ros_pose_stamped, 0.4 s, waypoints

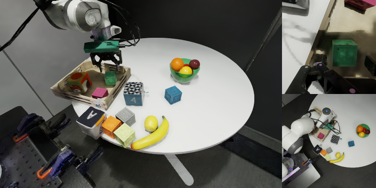R 572 86 82, -1 -1 -100, -65 76 0, 78. Camera 207 -415 478, 56 46 -69, 61 -79 -3
pose: {position: {x: 0.5718, y: 0.0864, z: 0.0817}, orientation: {x: 0.347, y: -0.938, z: 0.001, w: 0.008}}
gripper: {position: 0.0778}

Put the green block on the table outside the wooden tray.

pose: {position: {x: 0.5737, y: 0.0914, z: 0.0698}, orientation: {x: 0.355, y: -0.935, z: 0.000, w: -0.001}}
gripper: {position: 0.0783}
